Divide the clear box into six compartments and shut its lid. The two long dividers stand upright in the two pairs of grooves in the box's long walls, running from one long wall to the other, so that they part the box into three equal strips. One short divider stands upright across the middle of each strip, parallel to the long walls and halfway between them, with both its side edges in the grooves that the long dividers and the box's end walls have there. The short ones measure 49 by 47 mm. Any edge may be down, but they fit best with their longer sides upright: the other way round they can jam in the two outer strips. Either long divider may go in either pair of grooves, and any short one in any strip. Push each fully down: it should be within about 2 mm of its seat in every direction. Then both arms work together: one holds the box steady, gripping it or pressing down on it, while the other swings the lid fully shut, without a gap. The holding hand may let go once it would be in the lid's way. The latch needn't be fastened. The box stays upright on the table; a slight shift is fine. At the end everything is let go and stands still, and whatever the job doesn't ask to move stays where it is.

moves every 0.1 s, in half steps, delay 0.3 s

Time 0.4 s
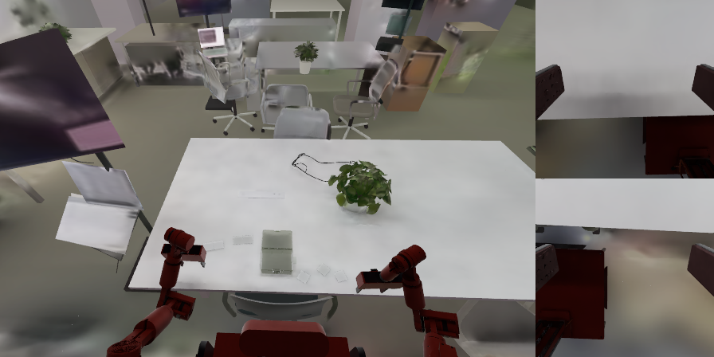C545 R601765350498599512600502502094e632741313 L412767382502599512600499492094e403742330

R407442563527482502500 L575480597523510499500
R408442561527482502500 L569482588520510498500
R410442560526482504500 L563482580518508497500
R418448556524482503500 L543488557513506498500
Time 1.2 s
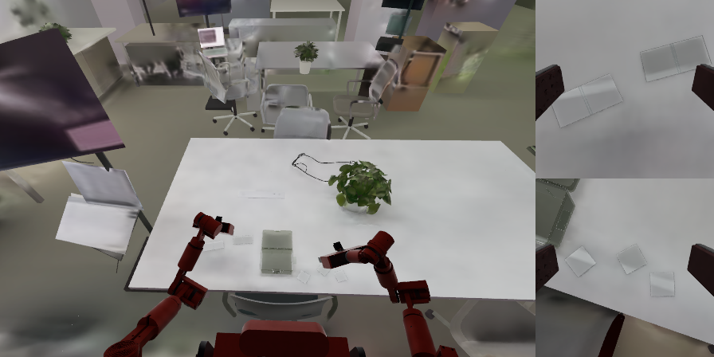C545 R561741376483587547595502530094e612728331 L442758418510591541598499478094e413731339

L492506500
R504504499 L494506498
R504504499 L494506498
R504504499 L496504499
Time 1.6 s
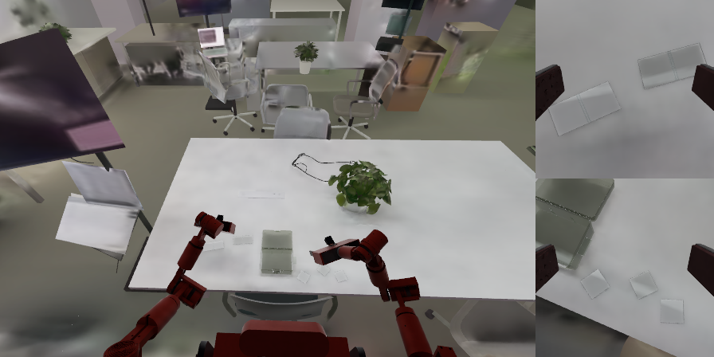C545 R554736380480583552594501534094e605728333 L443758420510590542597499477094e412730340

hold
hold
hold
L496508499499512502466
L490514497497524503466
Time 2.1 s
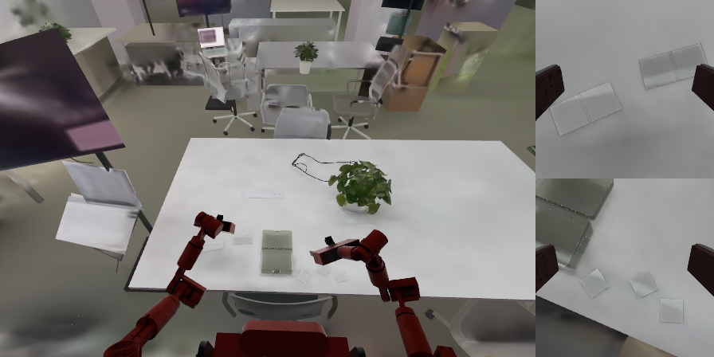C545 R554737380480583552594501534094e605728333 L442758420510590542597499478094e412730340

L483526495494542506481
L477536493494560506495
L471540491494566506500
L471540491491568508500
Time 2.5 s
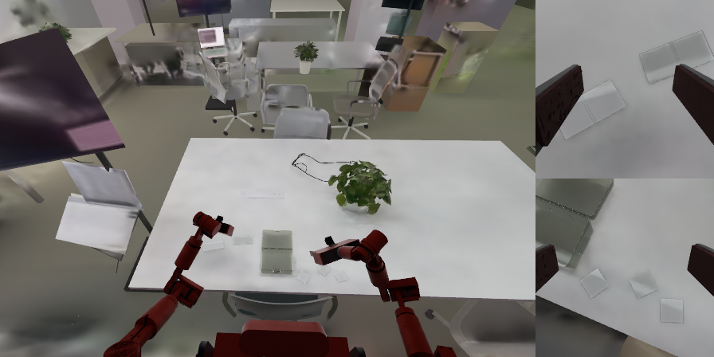C545 R554737380480583552594501534094e605728332 L441761419514591538593501464064e408730340

L471540491491566508500
L471538491491566508500
L475536492494560506500
L479528493494552505500
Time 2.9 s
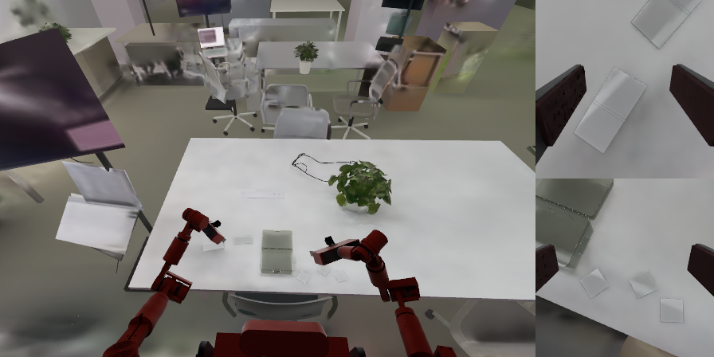C545 R554737380480583552594501534094e605728332 L436770417524594523564503423061e398725342

L485520495494536505500
L490512499497522503500
L498504499500512500500
hold
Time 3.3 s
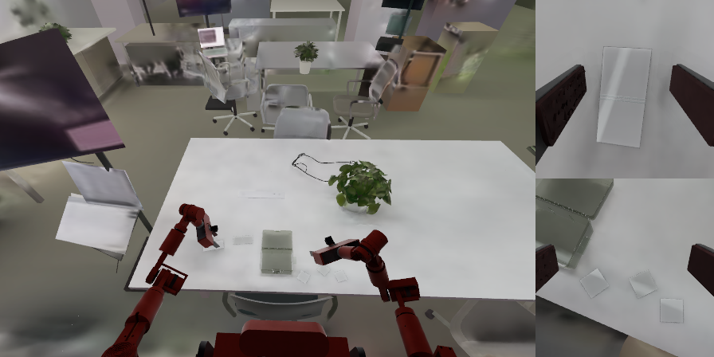C545 R554737380480583552594501534094e605728332 L430778415526596508526501403061e396717345

hold
hold
hold
R496500501499502502460 L499516502
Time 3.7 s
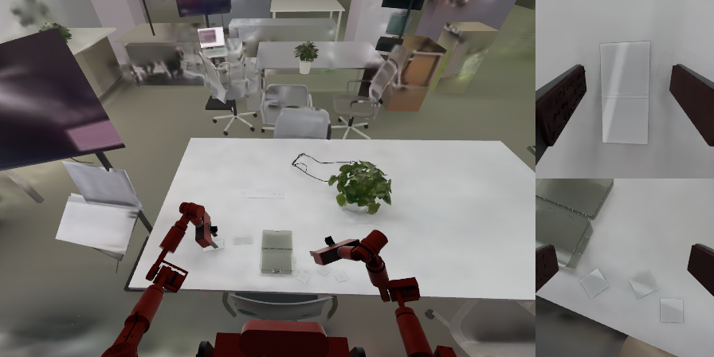C545 R554737380480583552594501534094e605728332 L430778415526597505518501402061e397715346

R491500501499502504460 L501534504
R484502503498504506460 L501536503
R478504504499506510462e462522488 L501532503
R470506503500508513474e455528482 L500528500
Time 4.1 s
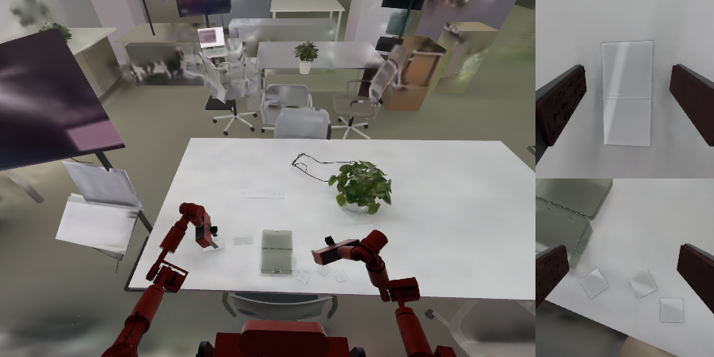C545 R554737380480583552594501533069e604729332 L430780416526596506519501402061e397715346

R464508501497508516490 L500526500
R456506505497510518500 L500516500500500500479
R452508506498512520500 L500504500499500502479
R450510505497512522500e454530473 L500500500500500500491
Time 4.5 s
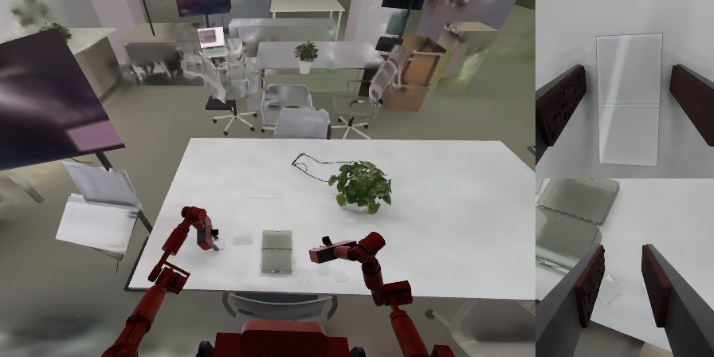C545 R549738381476582552595509529025e598733330 L430787416526596506519501402061e398716346

R452508506497512522500e453528471 L500500500500500500493
R448508505497512522500 L500476500500500500493
R448508505498512520500 L500452500500500500493
R450510505498512520500 L540444494491482489490
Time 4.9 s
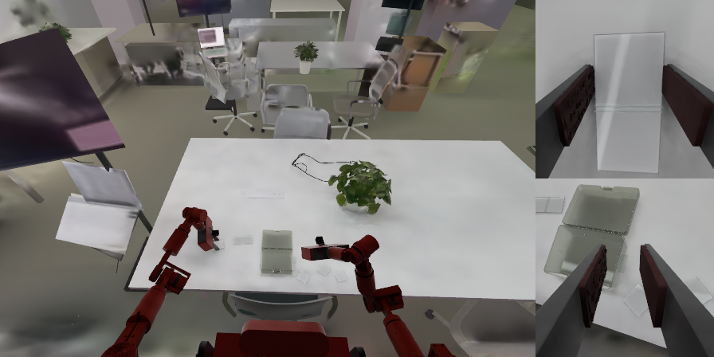C545 R539739382469579553595524520023e591737326 L430788416525597505519501402048e399716346

R450510505497512522500 L578444485481462479490
R453508504497512522500 L605450480475452473490
R455508505498510520500 L620454479472446468490
R459508504497510518500e495512488 L625456476473444466490
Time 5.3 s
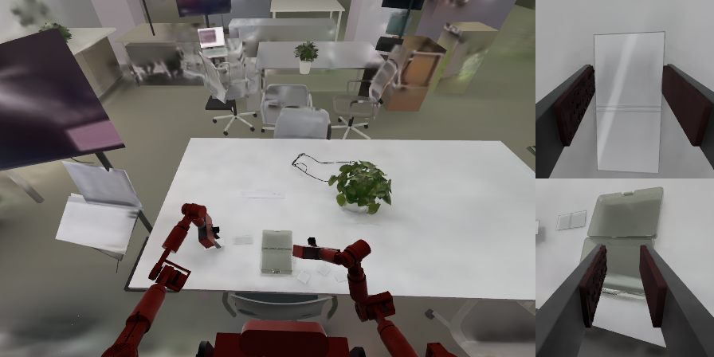C545 R530741383462575555592538512023e585741321 L432781415528596504525497403048e399714347

R463506505497510516500e502508492 L623458475470444468490
R467504504500506513500 L621460475470444468490
R474504504498506512500 L623458475473444466490
R477504501499506510500 L621460475472444468490
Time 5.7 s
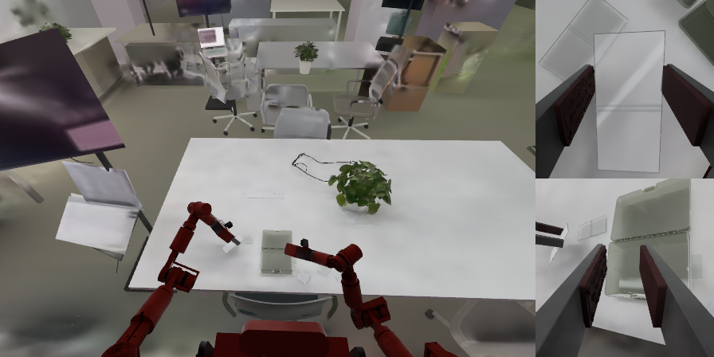C545 R520742384455570556585552503023e580745316 L457770411548588501557470424047e407717346

R479504502500504508500e510502501 L620460477472446468490
R485504502498504506500e519500508 L613464479474450469490
R489502501499502504500 L605466478475454471490
R496500501 L574476483483466480490e522532469
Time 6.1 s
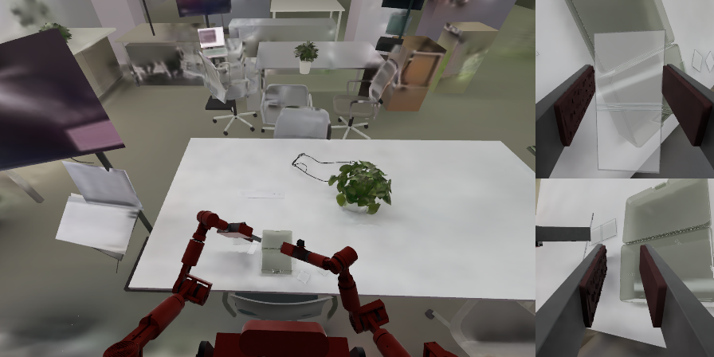C545 R513743385452566558580560499023e579747314 L486759405568572510571437468047e420730338

L548484488489478488490e492522485
Re516498509 L518496495495490494490
Re514498509 L506500500
hold
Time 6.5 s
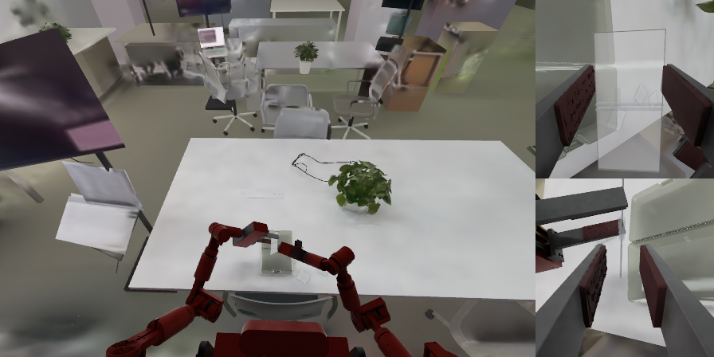C545 R512743386451565559579562497023e581747315 L504753402576562521563423498047e430738330

hold
hold
hold
R496514511
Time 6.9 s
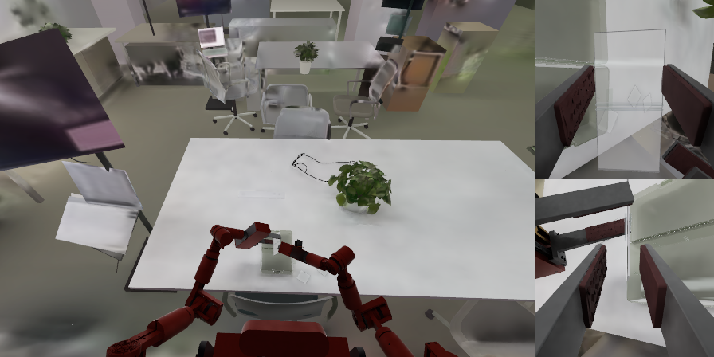C545 R512743386451565558579562497023e582746315 L507752401576560523562421502047e430740329

R492530525502502501500
R487532527 Le469498513
R484528524e513498506 Le457498516
R490516513500500500477e512496508
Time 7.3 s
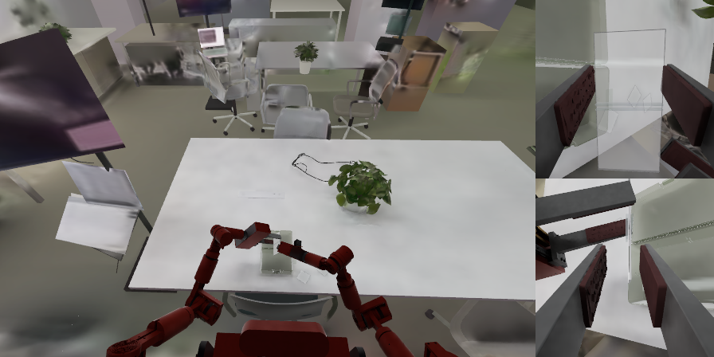C545 R511745387451564559578562497023e582747315 L507752401576560523562421502047e429740329

R499504504500500500477
R500500500500500500493
hold
hold
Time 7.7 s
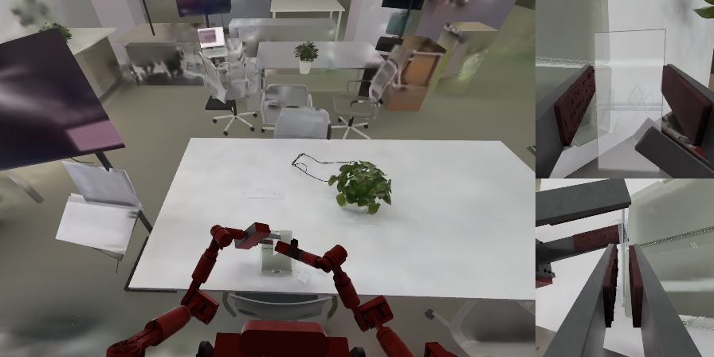C545 R508750391451564559578562497004e584747315 L507753401576561523562421502047e425740330

hold
hold
hold
L500498500498500499521
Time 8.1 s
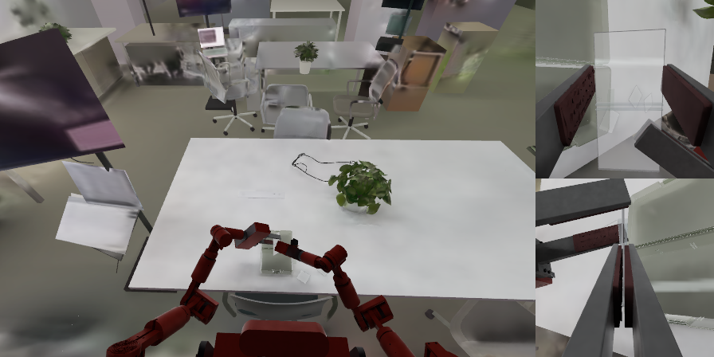C545 R508750391451564559579562497001e584747315 L507753401576560523562421502047e425740330

L500500500498500499521
L500500500502500501510
hold
hold
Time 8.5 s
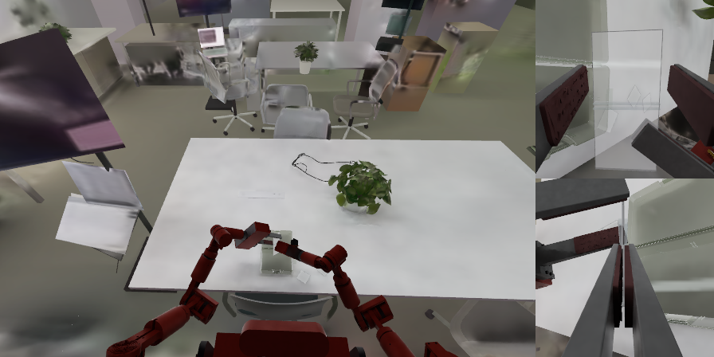C545 R508750391451564559578562496001e584747315 L507752401577560523561421503062e424739331

hold
L489490496
L477482493
L475480492e460496513
L477482493e453494515
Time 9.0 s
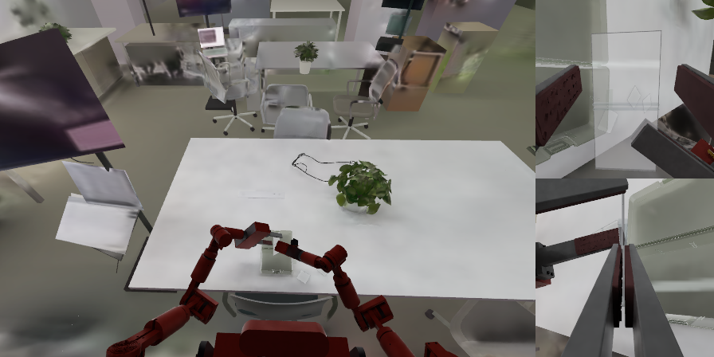C545 R508750391451564559578562497001e584747315 L506752401576560523562421502068e424739331

Re512496508 L484490497
Re512496508 L496498499
hold
hold
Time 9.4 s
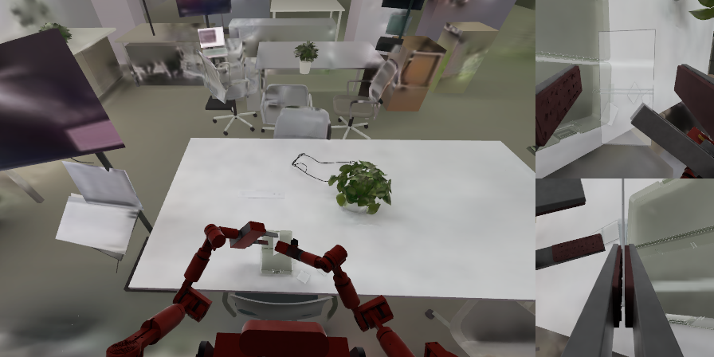C545 R508750391451564559578562497001e584747315 L502748400576560523561421503068e418739332

hold
hold
R503506497500500494500 L485490495
R508510494500500487500 L469478490499502502500
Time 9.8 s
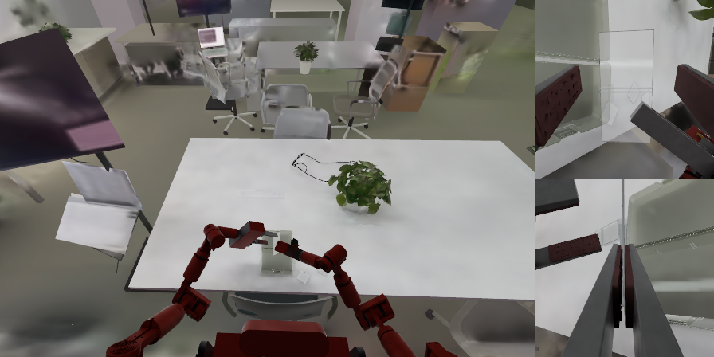C545 R509750391451564559578562497001e585746316 L501748400576560523561421502068e417739333

R514518490500500473500 L453496483514514521512
R519526485501502463500 L442516478527526540512
R521530481502502454500 L437528474533532548500e451472524
R525534481501502450500 L437530474535534551500e454474519
R525532481503502451500 L434532475536536553500
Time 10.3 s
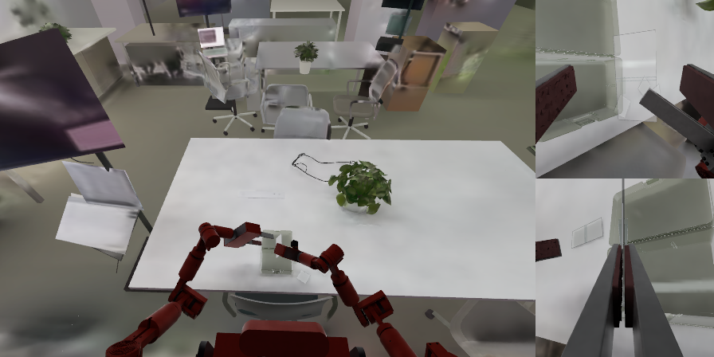C545 R511753390462571559587550497001e584744319 L494747397571567522569428492077e412737334

R522530482502502453500 L434532475536536551500
R513526485501502465500 L440528477534532546500
R505522489501500477500 L447526481529526541500
R499522496502500488500 L462518486520518529500
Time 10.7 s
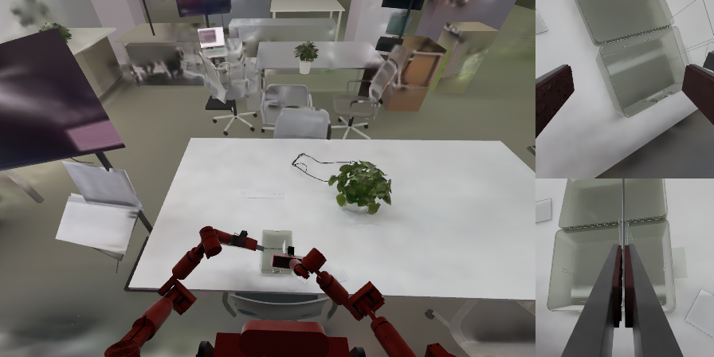C545 R517761385490579560599516495001e577738322 L481753391549583526583465457079e404732338

R492520500 L475512492512512521500
R494510500 L489506496505508510500
Re494506492 Le506508495
Re494506492 Le508510496
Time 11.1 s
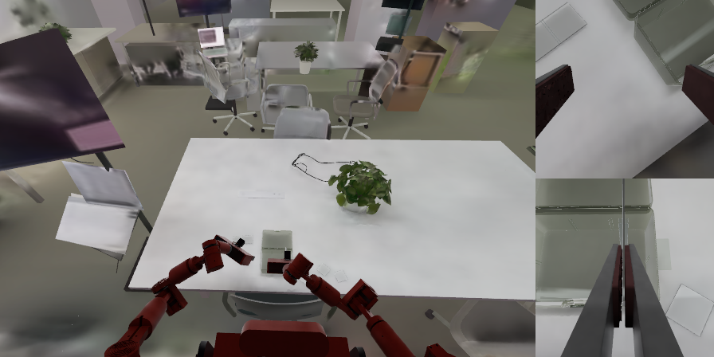C545 R517766384503579561600501495001e573737322 L471758387531588536579497439079e398731339

hold
hold
hold
R493508502500498500500
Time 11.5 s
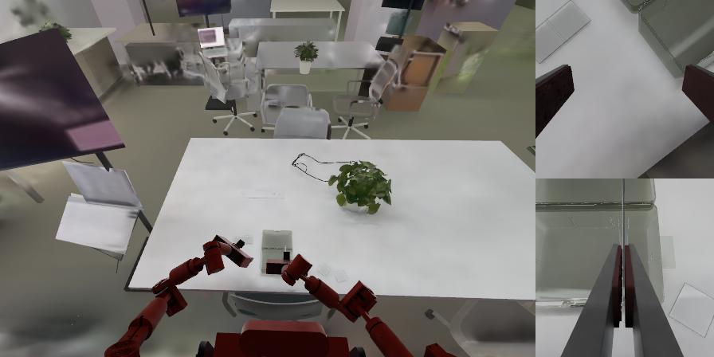C545 R517767384503579561600501494001e572738321 L470759387529589536578500437079e399731339

R485518502
R485522500
R490524499
R496514499
hold
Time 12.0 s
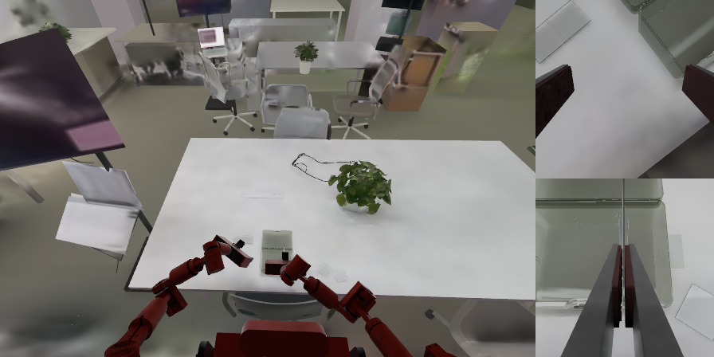C545 R515769384502579561600501495001e571738320 L470759387529589536578500437079e399731339

hold
hold
R497502501
R495504503
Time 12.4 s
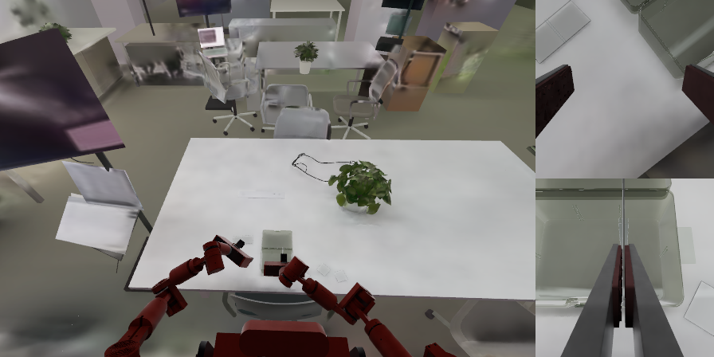C545 R514772384502579561600501495001e571739319 L470759387529589536578500437079e399731339

R496504501
R498504499
R496504499
R496502501
R497502501
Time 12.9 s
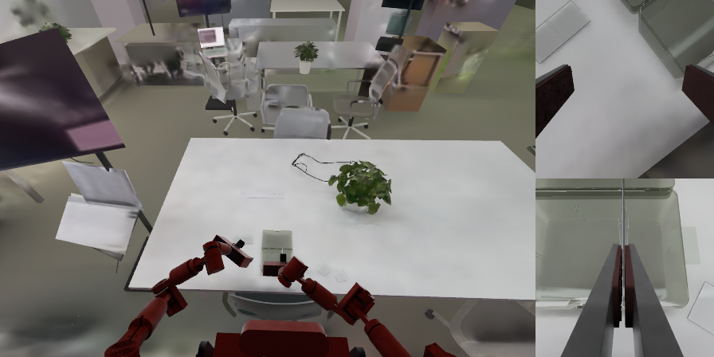C545 R513772384502579561600501495001e570739319 L470759387529589536578500437079e399731339

R498504499
hold
hold
hold
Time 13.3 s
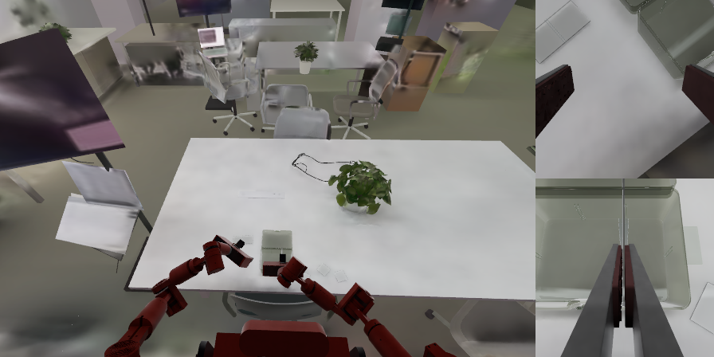C545 R513773384503579561600501495001e570739319 L470759387529589536578500437079e399731339

hold
R502518501 L498512518503506499460
R500534500 L499524537503512497460
R501532498 L494546567504520495460
R503524499 L495562591506528494470
R500514500498500499514 L492568600505530491482
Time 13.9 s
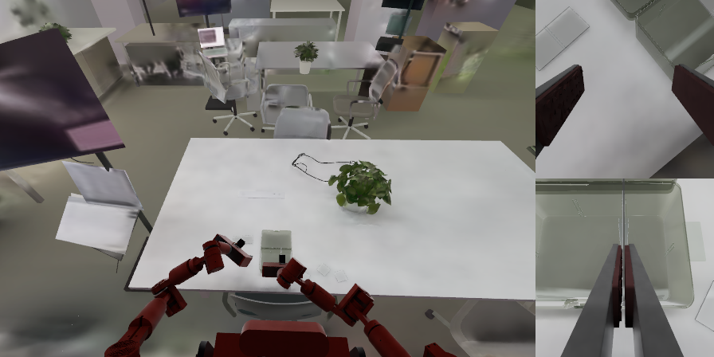C545 R512775384502579561600501496001e570740318 L471760390532588536575500434055e397731338

R500504500499500497513 L494568601505530491494
R499480497500500500505 L495558591505526491500e526480517
R500460494 L498550579504524493500
R509446492498496499500 L499544550503514497500
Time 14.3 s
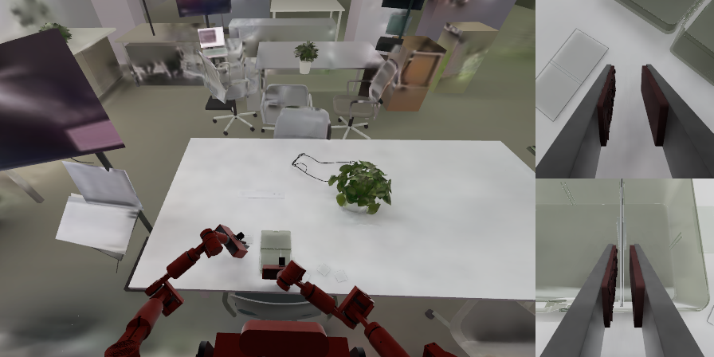C545 R513780384502579561600500495011e570741317 L469774409543585531559500419018e394731338

R518434491498494499500 L504532528501506496500
R553444491492486500500 L503532511
R588460492484478497500 L501528503
R611468495482474497500 L499516483
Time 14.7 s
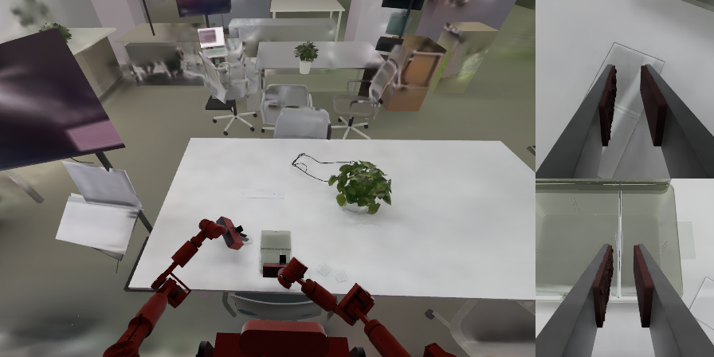C545 R513771382501580560600500497014e572739319 L468784423550582528547501412017e399726342

R611468493482472498500 L498506466
R600474495484478499500e571502507 L495508461
R587476496485480500500e554502502 L495508461
R562484496490486499500 L495488475
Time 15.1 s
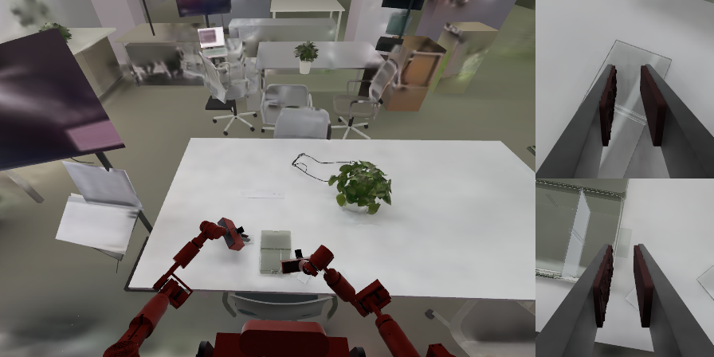C545 R531762380493586550599499516014e585738325 L470786423552580528546502411017e400728341

R543490497494490500500 L495470490
R521496498497494501500 L478464497497522510540
R508498500e489508495 L456464499497542516540
Re480508492 L450472499497546518527
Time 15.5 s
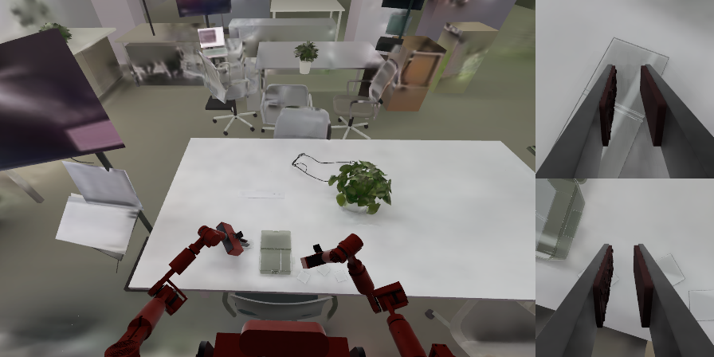C545 R547757379488590541596500529014e597737327 L469786416551581527546501411017e395730338

L452478500495546517507
L468482501496534513500
L481486500497520510500
L492494500499510504500
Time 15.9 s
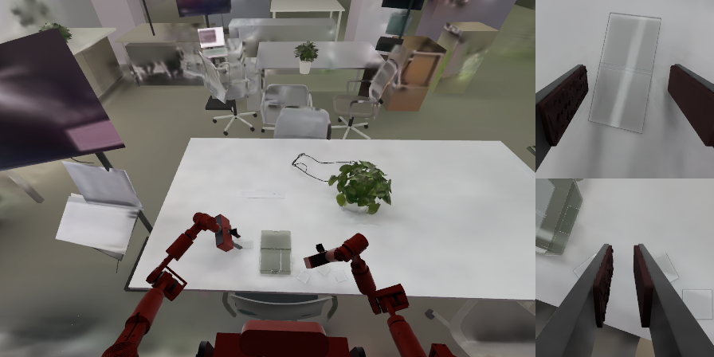C545 R550757379487590541595501530014e597738326 L459781415546588510518502402058e397718345

Re487504496
Re487504496
hold
hold
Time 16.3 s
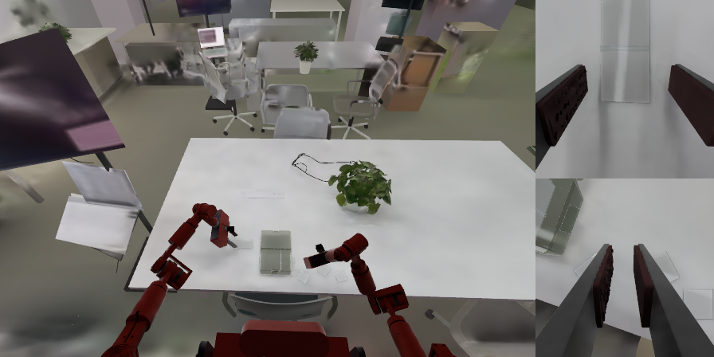C545 R550757379487590541595501530014e597738326 L455779416542591503504501400059e402708349

hold
R494500498503488499508 L504514501
R488498498506476500508 L507530504
R478496495512458502500 L507534504
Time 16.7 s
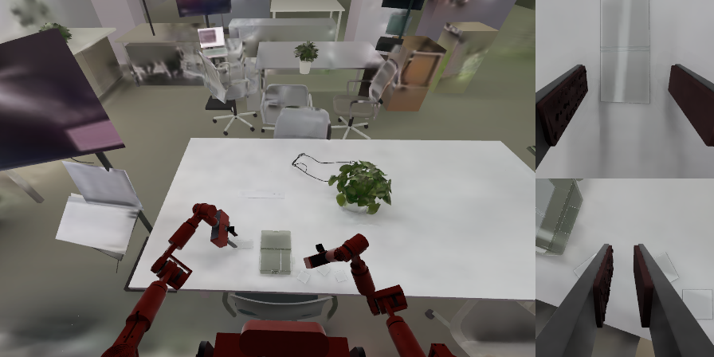C545 R550757379487590541595501530014e596739325 L455779416542591503504501400059e402708349

R473494494516442501500 L504532501
R471494493516436501500 L502528501
R471494493518432502500e528516484 L502524501e523496501
R469494492518432502500e524514484 L502512501498500499481
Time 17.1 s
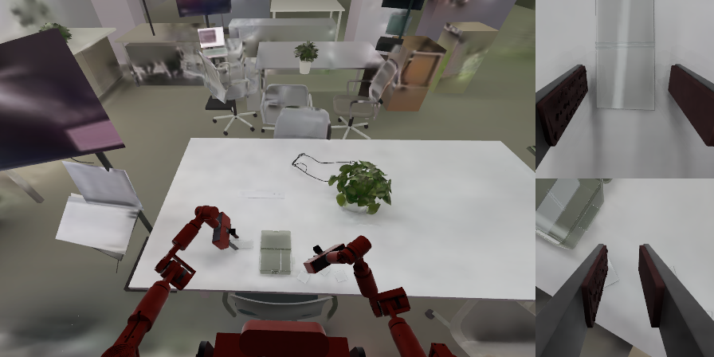C545 R545756378476588542585498553021e599741324 L456785416542591503504501400059e406708350

R469494492518434503500 L499502502500500500481
R469494492518432503500 L502500501500500500490e499506497
R469494490518432502500 L498504499500500500492
R469492492518432502500 L500480500500500500493
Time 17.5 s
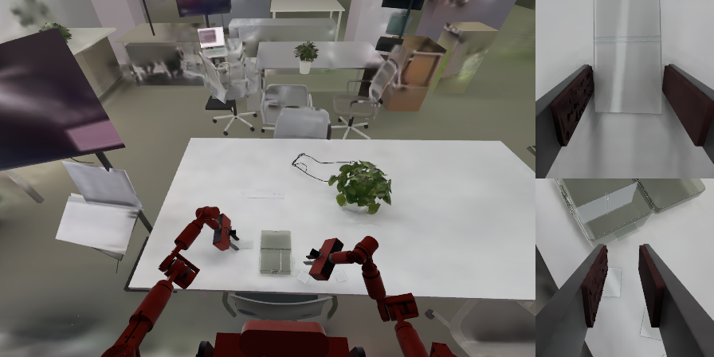C545 R539755377457582537553489584021e605743321 L456788416542591502504500400050e410707350

R469492492518432502500 L500462500500500500493
R463490491529440509500 L514448475495502494490
R459488491536448518500e491522482 L530438451490504491490
R455490490542456526500e491542462 L542446425485508487490
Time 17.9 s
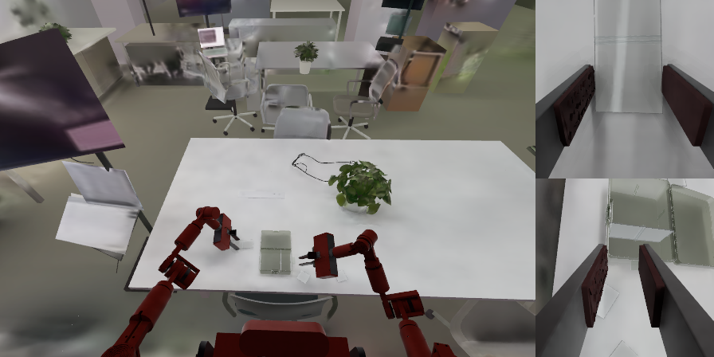C545 R532753374439577519498475597021e609741322 L457786416542591502504500400048e408708349

R449490488547462531500 L552450414484508485490
R450490486550462534500 L554454408482508484490
R450490486550462534500 L556452408483508482490e500544481
R455492488541468530500 L556452408483508482490e508544481
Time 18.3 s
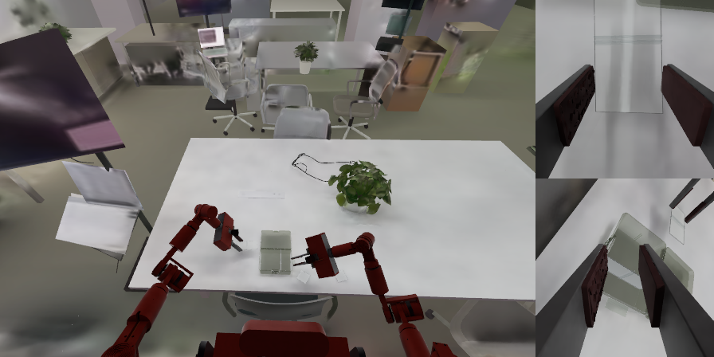C545 R523751373423562514470445578021e609745319 L464773404549587493500492400048e402713348

R461490490536472526500 L556452408483510482490
R473492494528480519500 L550458419486508485490
R481496494517488514500 L545462428487506488490
R490498497508494507500 L533472447490506491490
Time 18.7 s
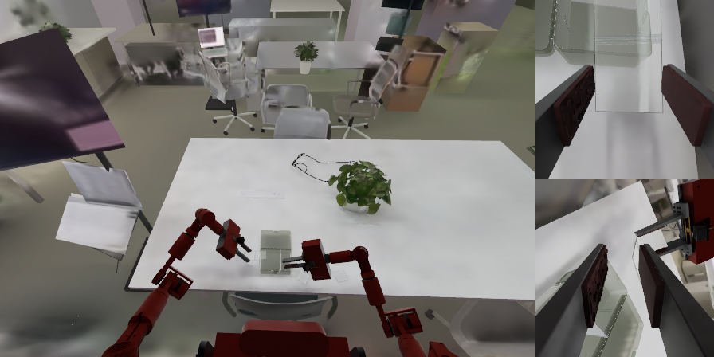C545 R514749370409541510468418548021e608752311 L475764387558579481494481402048e401721344

L521482465494504494490
L509492484
L503498497
hold
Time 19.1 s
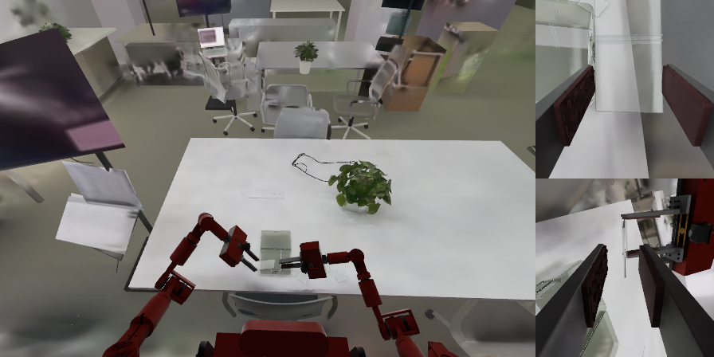C545 R510748369405530505473409532021e605753309 L484755371564571470486473405048e402726342

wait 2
R487504500
R473506500
R468508501
R472508502
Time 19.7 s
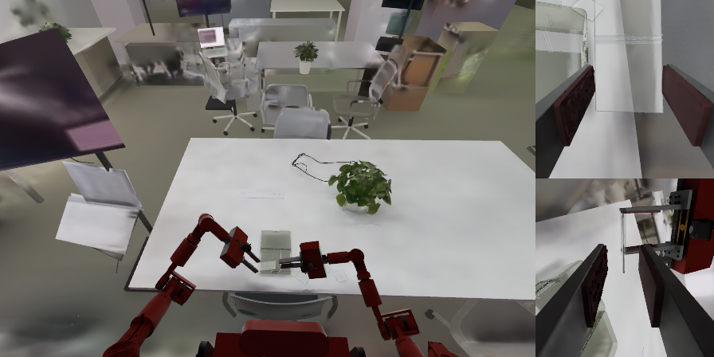C545 R510747369405530505473409532021e605753309 L485755370565570469486472405048e403726342

R483504501500500500478
R494500498500500500478
R500500500500500500493
hold
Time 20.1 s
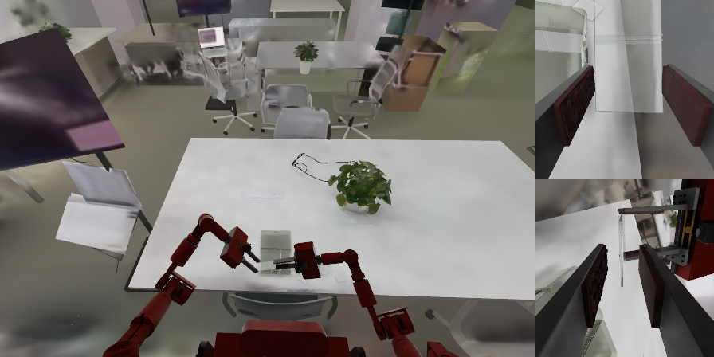C545 R504749369405529505474409532014e601753309 L485755370565570469486472405048e403726342

hold
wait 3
L500500500500500500521
L500500500500500500521
L501500498500500500510
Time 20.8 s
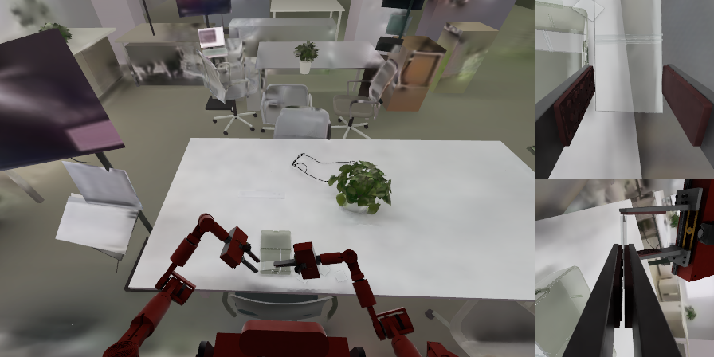C545 R504749370405530505473409531001e601753309 L485755370565570470486472405048e403726342

hold
hold
hold
L483484507
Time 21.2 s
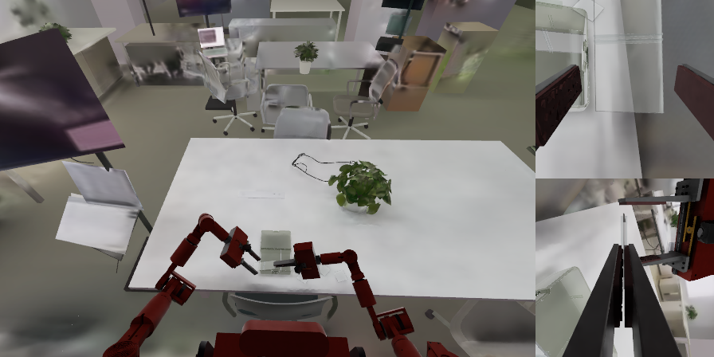C545 R504749370405530505473409532001e601753309 L485755370565570470486472405068e402726342

L468466515
L465462518
L468466515
L482482509
L495494503
hold
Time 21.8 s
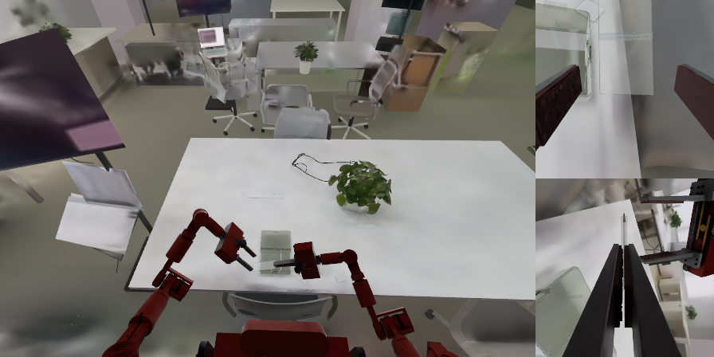C545 R504749370405530505473409532001e601753309 L481749372565570469486471405068e400723343

hold
R500500500483506501500 L501500498504498495500
R500500500466512502500 L501500496509496490500
R500500500441518502500 L498498493520490483500
R501500498422524503500 L497496491526486477500
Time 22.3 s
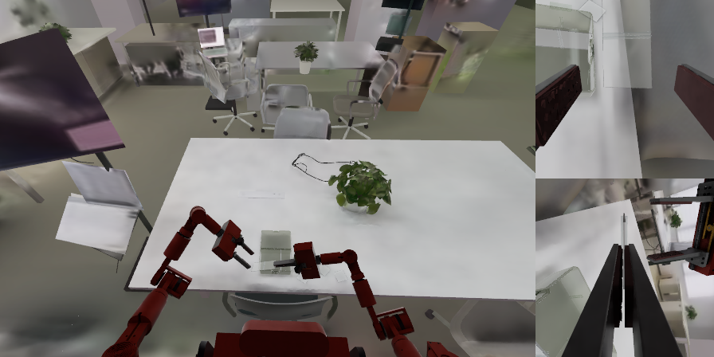C545 R504749370405530505474410535001e600753309 L478747373565570470486473405068e398722343

R500500500415528503500 L495500490524488478460
R498500499413528502500 L497500491523490480460
R499500497422526503500 L498498493517492486470
R501500498428524503500 L497502495509494490488
